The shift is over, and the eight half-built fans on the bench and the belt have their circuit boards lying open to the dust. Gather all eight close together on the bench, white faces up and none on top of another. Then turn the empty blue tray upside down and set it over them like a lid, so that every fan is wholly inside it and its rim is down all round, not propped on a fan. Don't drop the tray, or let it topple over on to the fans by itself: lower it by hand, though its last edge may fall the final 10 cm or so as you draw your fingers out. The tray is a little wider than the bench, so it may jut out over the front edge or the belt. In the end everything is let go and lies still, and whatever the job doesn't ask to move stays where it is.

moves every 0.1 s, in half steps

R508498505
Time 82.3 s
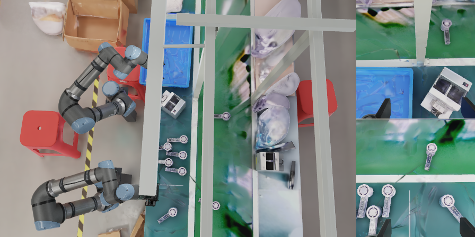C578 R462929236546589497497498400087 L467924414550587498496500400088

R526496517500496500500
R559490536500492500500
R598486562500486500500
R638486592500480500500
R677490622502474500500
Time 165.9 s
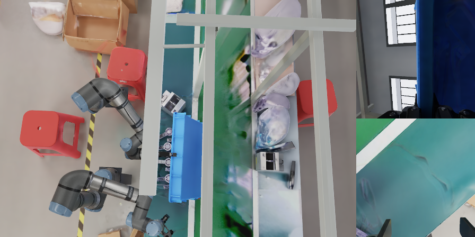C578 R463981185506600494432499427087 L487944290595470496531595502016

L466520503501500492490
L464522502501500492490
L462522502501500494490
L460524502
L466520501
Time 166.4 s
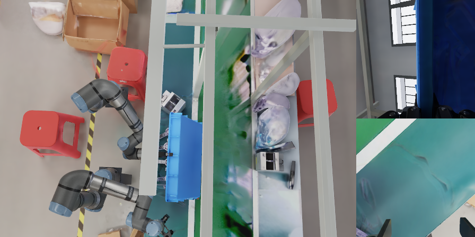C578 R463981185506600494432499427087 L480948290594465496535594502016

L466522501500500496490
L464524502
L462526502
L468524503
L468526503
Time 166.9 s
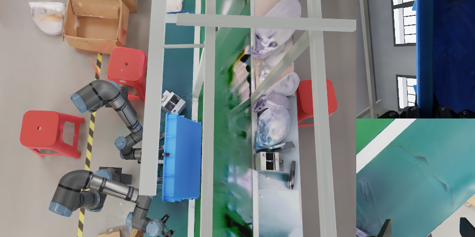C578 R463981185506600494432499427087 L475951290593464496537593501015

L466526503502500498490
L464528502
L470526503
L468526503
L468528503
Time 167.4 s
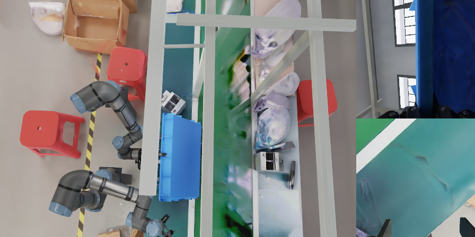C578 R463981185506600494432499427087 L470954290593463495537593502015

L466530503500498498490
L472528503
L470530503
L470530503
L468534503
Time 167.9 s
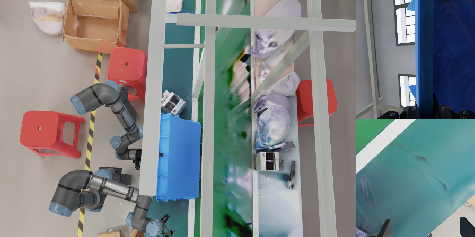C578 R463981185506600494432499427087 L466957291592462496538592501015

L472530501
L472530501502500500514
L470532501
L476526502
L474528501502500502505
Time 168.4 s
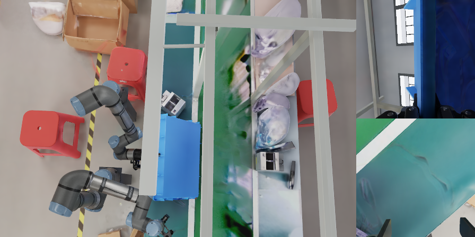C578 R463981185506600494432499427087 L461962291592462496539592502024

L472530501
L476524502502500502491
L474526501502500502493
L472528501
L478526502
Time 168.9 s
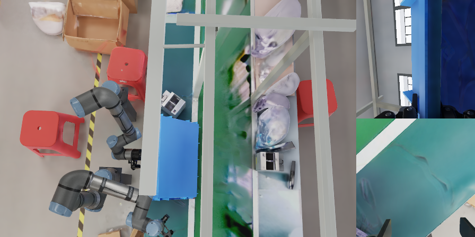C578 R463981185506600494432499427087 L457965291592462496538592501023

L476530502
L476532504
L480528502
L478530502
L476534504502500504514
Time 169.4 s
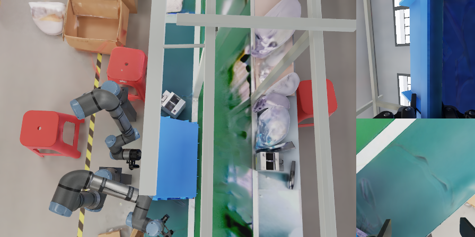C578 R463981185506600494432499427087 L453968291592462496538593501026

L474538503502502504500
L470540501502506504500
L476534502502506504500
L476532500502508502495
L476532500502510502491
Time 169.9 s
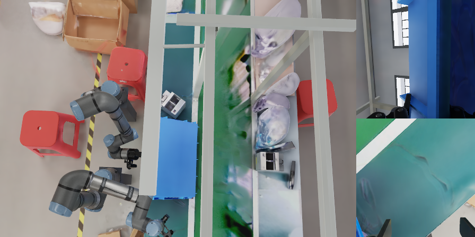C578 R463981185506600494432499427087 L450974291593464493536593501039

L480526498502508502491
L478528498500508502493
L476534498502510502495
L480528498502508502495
L478532500502508502500
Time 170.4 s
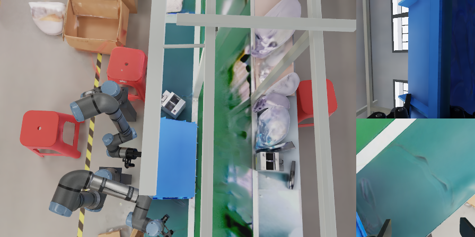C578 R463981185506600494432499427087 L446977291593465489536593499039

L478536500502510502490
L482530500502508502490
L480532500502508502490
L480536500502510502490
L484530500502508500490
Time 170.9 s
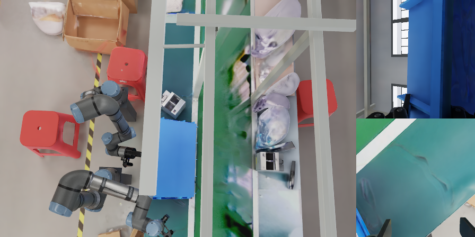C578 R463981185506600494432499427087 L443981291593465485535594497041

L482534500502510500514
L480536500502510502496
L484530500502508502500
L482534498502510502500
L480534498502510502495
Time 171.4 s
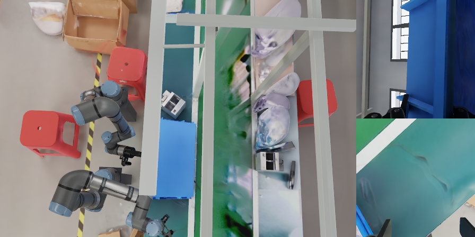C578 R463981185506600494432499427087 L441986291592466480534594496045

L480538498502512502500
L478544498502514502500
L478546498502514502504
L478548498502516502500
L478548498502516502505
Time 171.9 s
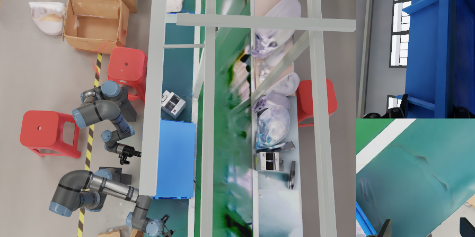C578 R463981185506600494432499427087 L438991290591466474533594494048

L478548500502516502500
L480548500502514500507
L480546500502514500506
L482546498502514500508
L484546498502514502507
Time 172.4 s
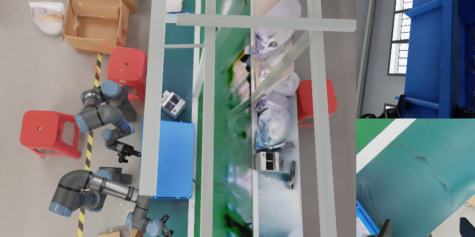C578 R463981185506600494432499427087 L434998290588467467532594492055

L486544499502514502509
L486546499502514502508
L488544499502514502509
L488544499502516502508
L490544499502512500510
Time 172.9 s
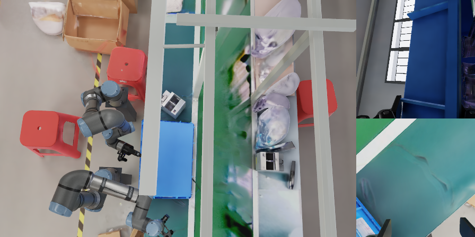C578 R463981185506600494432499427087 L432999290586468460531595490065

L492542499502508500509
L494542499502504500513
L496542500500502500511
L496540500500500502514
L498538498500500502513
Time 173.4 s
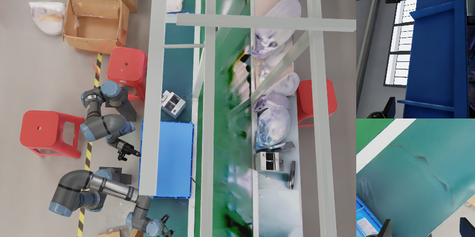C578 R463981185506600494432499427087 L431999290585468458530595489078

L498538498500500502510
L498540498502500502509
L500540498
L500540500
L500540500
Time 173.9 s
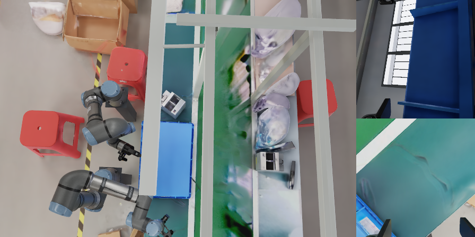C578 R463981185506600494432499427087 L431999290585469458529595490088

L500538500
L496536502
L492534503
L481534506
L475532508
